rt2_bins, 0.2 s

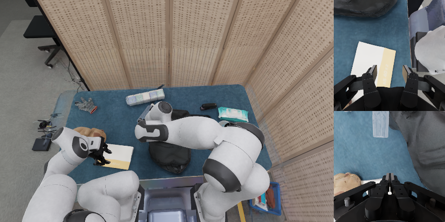R 356 140 181, 9 40 -91, -43 -81 -40, 1. L 186 336 169, -6 -42 -91, -100 -4 8, 49. Camera -96 2 1160, 51 0 -86, 0 -100 0

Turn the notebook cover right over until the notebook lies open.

0 130 139 125 131 125 136 254 124 130 124 126 129 128 105
